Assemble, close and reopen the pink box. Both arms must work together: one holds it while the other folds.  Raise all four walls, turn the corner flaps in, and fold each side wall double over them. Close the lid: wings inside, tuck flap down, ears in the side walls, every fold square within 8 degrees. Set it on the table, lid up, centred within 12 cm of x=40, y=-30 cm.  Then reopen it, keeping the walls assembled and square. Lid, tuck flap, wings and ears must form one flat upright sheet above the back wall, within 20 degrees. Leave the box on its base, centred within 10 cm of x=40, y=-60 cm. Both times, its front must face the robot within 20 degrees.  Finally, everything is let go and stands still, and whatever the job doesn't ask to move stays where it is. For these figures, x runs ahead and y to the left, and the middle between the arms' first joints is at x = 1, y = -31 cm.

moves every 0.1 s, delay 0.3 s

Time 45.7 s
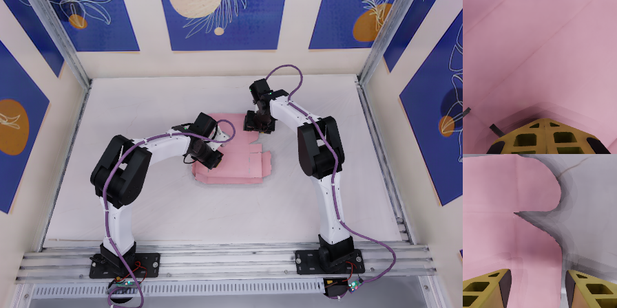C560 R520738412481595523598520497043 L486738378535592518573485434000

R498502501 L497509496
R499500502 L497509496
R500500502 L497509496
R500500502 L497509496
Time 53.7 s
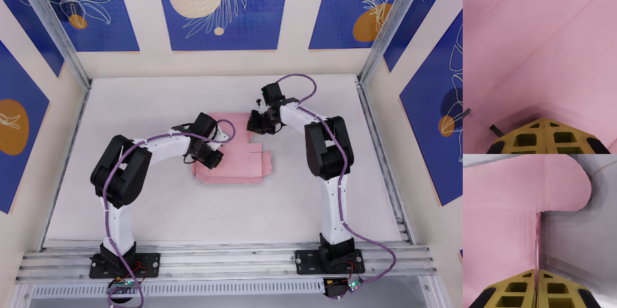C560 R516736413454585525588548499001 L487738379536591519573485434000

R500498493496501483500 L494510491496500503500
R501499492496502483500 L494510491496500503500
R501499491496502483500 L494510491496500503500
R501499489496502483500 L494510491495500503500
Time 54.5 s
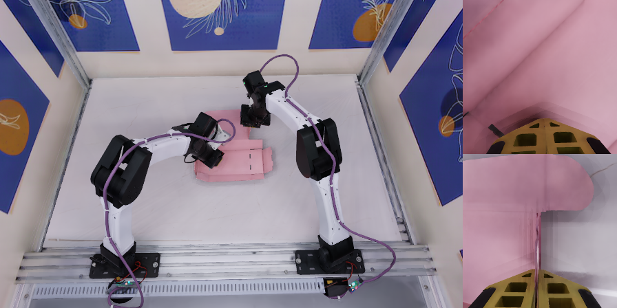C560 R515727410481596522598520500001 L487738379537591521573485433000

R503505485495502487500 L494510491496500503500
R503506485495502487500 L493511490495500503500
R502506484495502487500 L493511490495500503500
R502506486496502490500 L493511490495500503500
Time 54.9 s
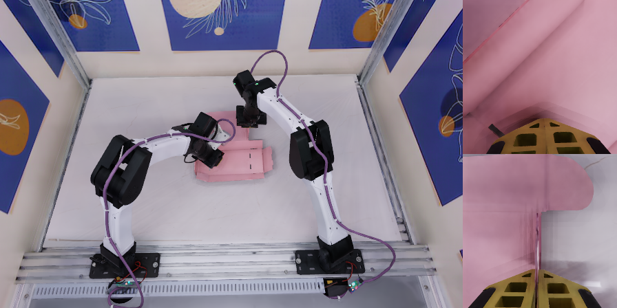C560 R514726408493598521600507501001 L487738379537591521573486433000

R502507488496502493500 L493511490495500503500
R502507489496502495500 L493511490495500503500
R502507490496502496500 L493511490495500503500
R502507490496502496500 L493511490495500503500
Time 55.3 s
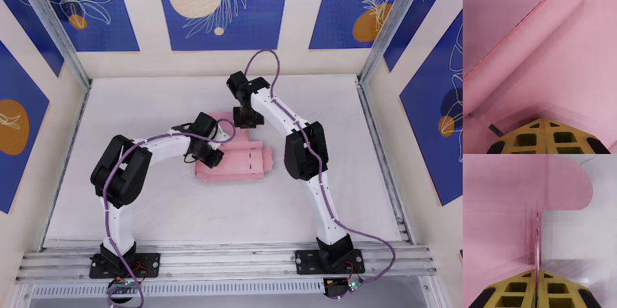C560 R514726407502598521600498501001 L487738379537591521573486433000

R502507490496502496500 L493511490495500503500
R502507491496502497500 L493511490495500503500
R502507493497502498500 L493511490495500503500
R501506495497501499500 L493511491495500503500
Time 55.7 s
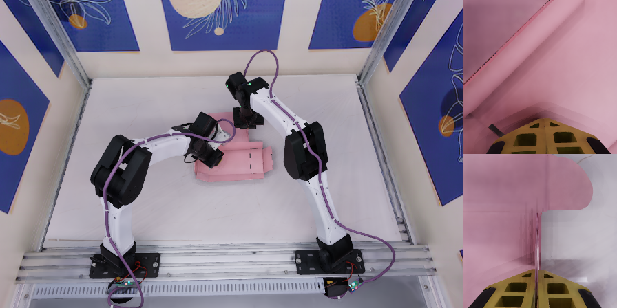C560 R514726406503598521600497501001 L487738379537591521573486433000

R500504497 L493510491495499503500
R499503498 L493510492496499503500
L494509492496499503500
R498499500 L494509492496499503500
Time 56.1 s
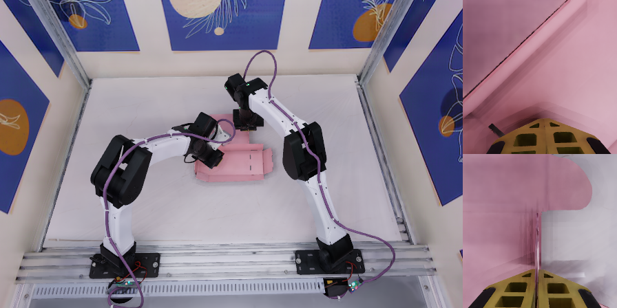C560 R515727405506598518600494499001 L487738379537591520572485433000

R498498501 L494509492496499503500
R498498501 L494509492496499503500
R498498500 L494509492496499503500
R498499501 L494509492496499503500
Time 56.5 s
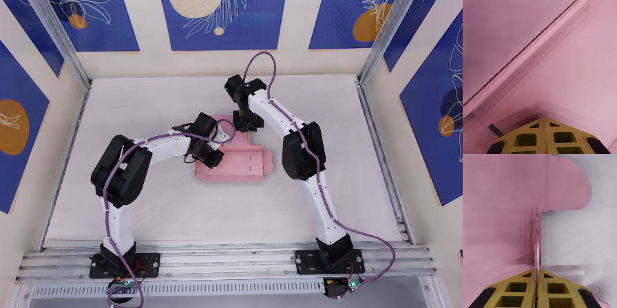C560 R515728404507598517600493499001 L487738379537591520572485433000

R498499501 L494509492496499503500
R498499501 L494509492496499503500
R498499501 L494509492496499503500
R498499500 L494509492496499503500
R498499501501500501521 L494509492496499503500
R499499501501500501521 L494509492496499503500
R499499501501500500513 L494508492496499503500
L494508492496499503500
R501499502 L494508492496499503500
R501499502 L494508492496499503500
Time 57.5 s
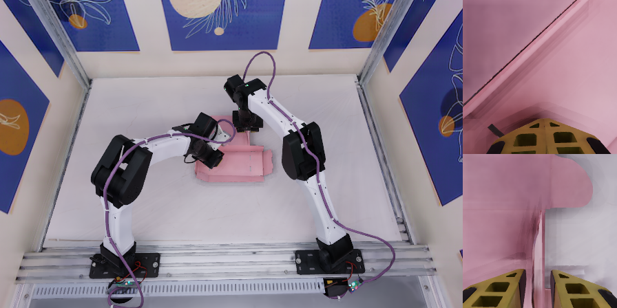C560 R514728404506598517600494499021 L487738379537591520572485433000

R501489494501500502500 L494508492496499503500
R501478487502500503500 L494508492496499503500
R502468479502500504500 L494508492496499503500
R500458477503500506500 L494508492496499503500
R500466469500500505500 L494508492496499503500
R502481459496501504500 L494508492496499503500
R503496456492501502500 L494508492496499503500
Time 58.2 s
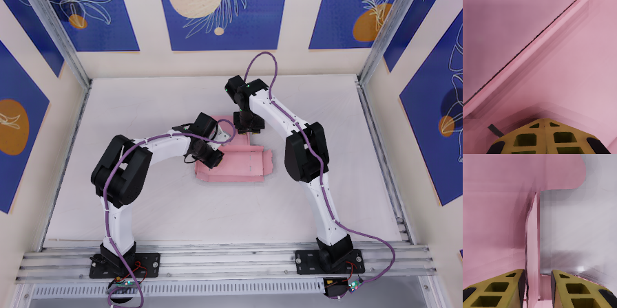C560 R515723400505599516600495499021 L487738379537591520572485433000

R502501470494501501500 L494508492496499503500
R501499485497501501500 L494508492496499503500
R505498493498492500500 L494508492496499503500
R510499495497484499500 L494508492496499503500
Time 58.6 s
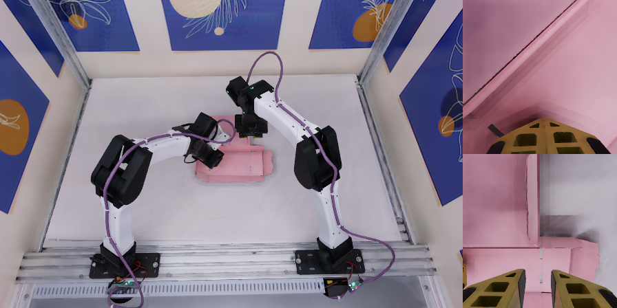C560 R515717390502599514600498499021 L487738379537591520572485433000

R513499496496476499505 L494508492496499503500
R515500496495472498505 L494508492496499503500
R518501497495470498505 L494508492496499503500
R519502496494469497500 L494508492496499503500
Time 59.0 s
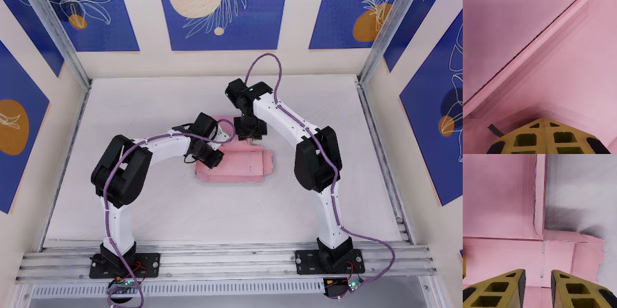C560 R514717388501599512600498506022 L487738379537591520572485433000

R518503494494468497500 L494508492496499503500
R518504493493467497500 L494508492496499503500
R518505492493467496505 L494508492496499503500
R518505492492467496505 L494508492496499503500
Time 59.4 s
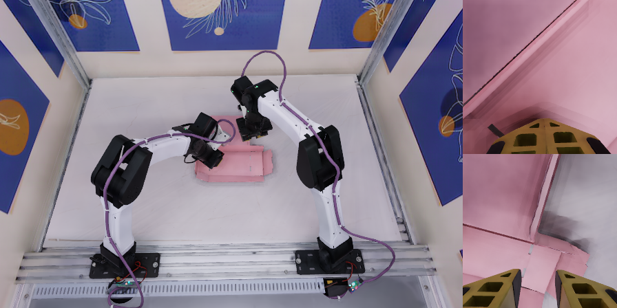C560 R518718390499599511595497531028 L487738379537591520572485433000

R518506492492467496506 L494508492496499503500
R518507493491467496500 L494508492496499503500
R514511494492476497500 L494508492496499503500
R510514494493484498500 L494508492496499503500
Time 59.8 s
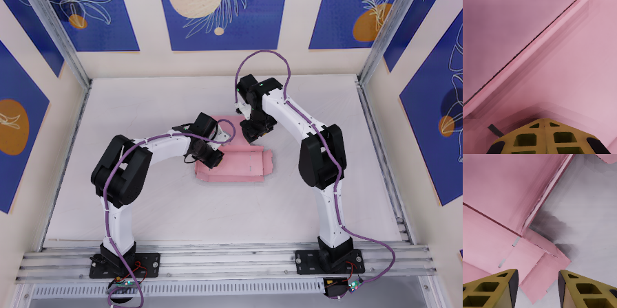C560 R521718390499600508582496558033 L487738379537591520572485433000

R507517493494491499500 L494508492496499503500
R506519492494494499500 L494508492496499503500
R506522493494497499500 L494508492496499503500
R505522495495498499500 L494508492496499503500
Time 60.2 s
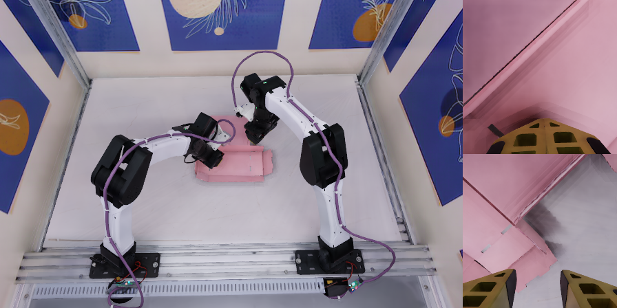C560 R524718391500600506568496573035 L487738379537591520572485433000

R504520496496498500500 L494508492496499503500
R504518497496498500500 L494508492496499503500
R504516497496498500500 L494508492496499503500
R504513498496498500500 L494508492496499503500
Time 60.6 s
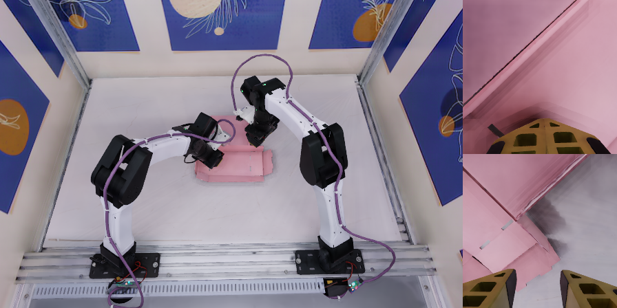C560 R524720389501600503566497575035 L487738379537591520572485433000

R504513497496498500500 L494508492496499503500
R504513497496498500500 L494508492496499503500
R504513497496499500500 L494508492496499503500
R502510498 L494508492496499503500
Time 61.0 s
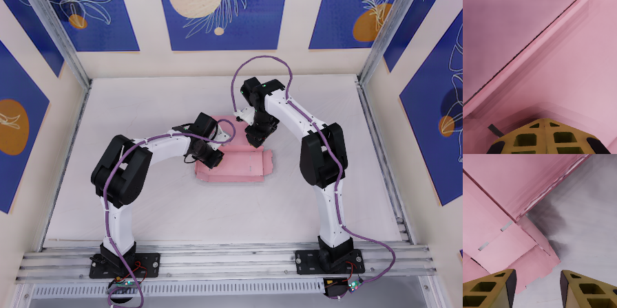C560 R524721389501600503566497575035 L487738379537591520572485433000

R501505499 L494508492496499503500
L494508492496499503500
L494508492496499503500
L494508492496499503500
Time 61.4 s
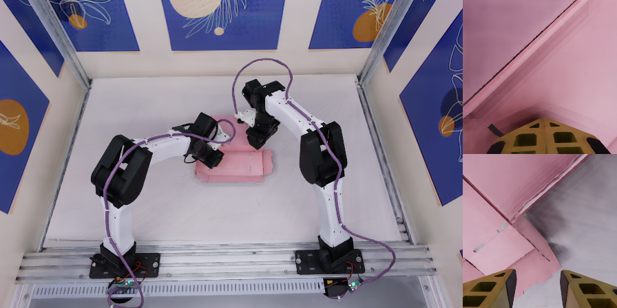C560 R525724389501600500565499576035 L487738379537591520572485433000

L494508492496499503500
L494508492496499503500
R499500497502507502500 L494508492496499503500
R498501494504515504500 L494508492496499503500
R497499493506521506500 L494508492496499503500
R493487498511525509500 L494508492496499503500
R490479503515527511500 L494508492496499503500
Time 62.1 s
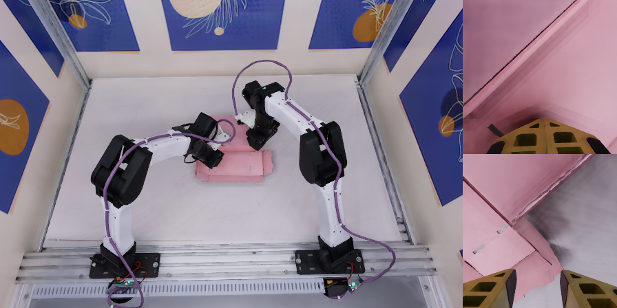C560 R526727387501600498566501575035 L487738379537591520572485433000

R489479504515528511500 L494508492496499503500
R489483504514528511500 L494508492496499503500
R488486504513528511500 L494508492496499503500
R486486503513528511496 L494508492496499503500
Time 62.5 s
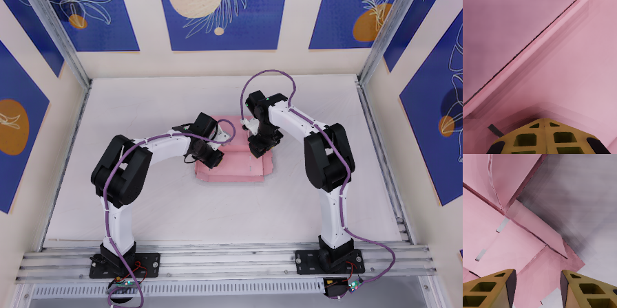C560 R527730383498600501581501559035 L487738379537591520572485433000

R486485503513528511500 L494508492496499503500
R486483503514528511500 L494508492496499503500
R487483504514528511500 L494508492496499503500
R488483505515528511500 L494508492496499503500
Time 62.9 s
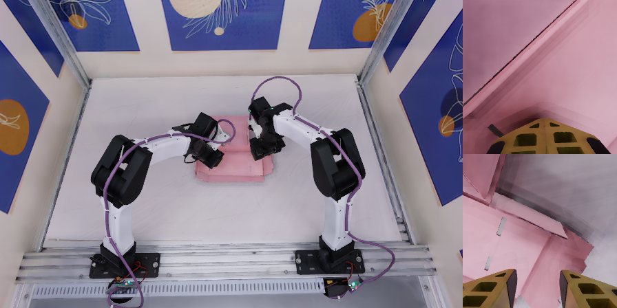C560 R527732380494599509593503537033 L487738379537591520572485433000

R489484506515528510500 L494508492496499503500
R492483510513522508500 L494508492496499503500
R494481513512515505500 L494508492496499503500
R495488515511510503500 L494508492496499503500
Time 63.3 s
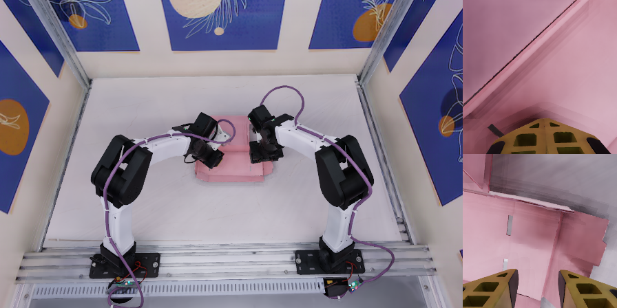C560 R525732376489598516599509514032 L487738379537591520572485433000

R497497512509506502500 L494508492496499503500
R497503510508504501500 L494508492496499503500
R497505510508503501500 L494508492496499503500
R496505511508503501500 L494508492496499503500
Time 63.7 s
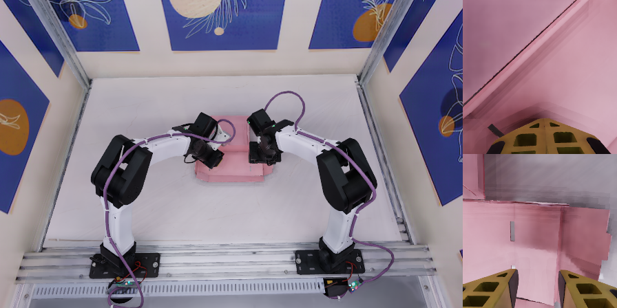C560 R524733377488597522599512502032 L487738379537591520572485433000

R497505511507503500500 L494508492496499503500
R497504511506503500500 L494508492496499503500
R497504511506503500500 L494508492496499503500
R498505509505503499500 L494508492496499503500
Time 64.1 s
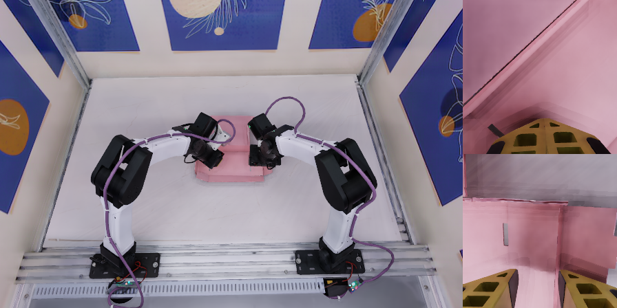C560 R524737377487596524599513501032 L487738379537591520572485433000

R498506508505503499500 L494508492496499503500
R498508508504503499500 L494508492496499503500
R497507507504502500500 L494508492496499503500
R497506507504502500500 L494508492496499503500
